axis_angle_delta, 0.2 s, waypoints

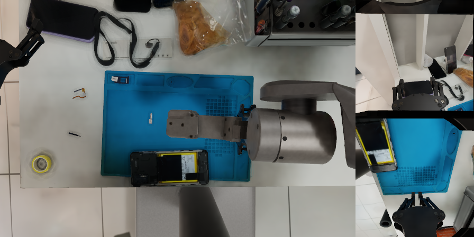R 283 -56 53, 0 0 -100, 100 -5 0, 10. L 463 326 160, 92 -26 -29, -26 -96 4, 72. Camera 306 60 618, -1 1 -100, -1 -100 -1

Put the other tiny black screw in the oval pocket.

right position: -1.8 -2.5 -0.1; rotation: 0.69 -0.60 -0.40 0.8; gripper: 1.1
